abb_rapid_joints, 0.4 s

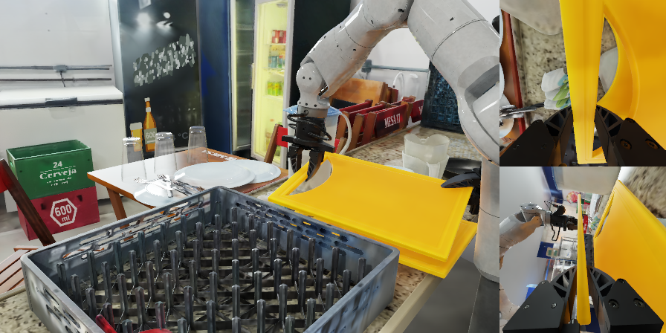R joints -50 8 -46 -140 114 -40 49, 156 -114 115, 75 66 -5, 8 -16 -98, 11. L joints 137 105 -108 -76 -102 28 -48, 473 33 112, 6 7 -100, -99 -12 -6, 33. Camera -83 866 460, 64 -71 -31, -74 -67 1
T_ROB_R: MoveAbsJ [-50.0,8.2,-46.1,-139.8,113.6,-40.2,49.4], vmax, fine, tool0;
T_ROB_R: g_MoveTo 11.4;
T_ROB_L: MoveAbsJ [136.7,104.5,-108.1,-75.7,-102.3,28.1,-48.5], vmax, fine, tool0;
T_ROB_L: g_MoveTo 32.6;

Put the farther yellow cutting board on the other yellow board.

T_ROB_R: MoveAbsJ [-52.8,7.9,-53.1,-137.8,118.9,-48.1,55.6], vmax, fine, tool0;
T_ROB_R: g_MoveTo 0.0;
T_ROB_L: MoveAbsJ [149.1,108.7,-113.2,-64.1,-97.9,28.6,-51.1], vmax, fine, tool0;
T_ROB_L: g_MoveTo 0.0;
